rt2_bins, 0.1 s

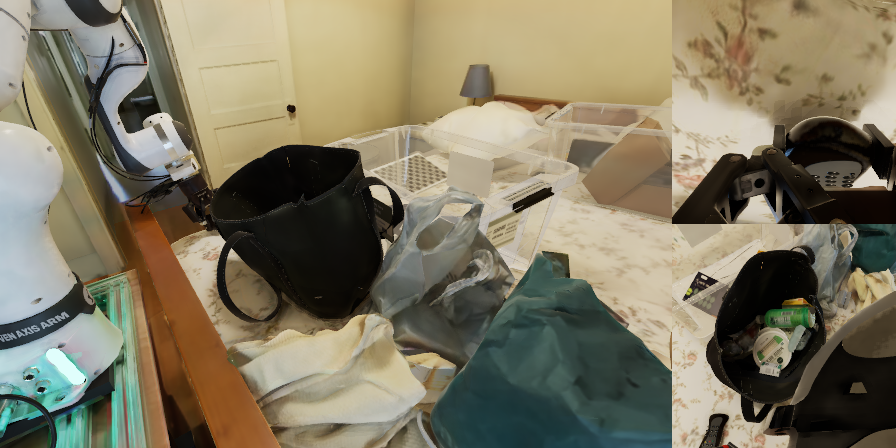R 342 424 34, 21 -30 -93, 81 58 0, 58. Camera 195 -548 545, 45 74 -51, 84 -54 -4

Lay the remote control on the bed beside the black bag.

0 128 128 127 128 128 128 198
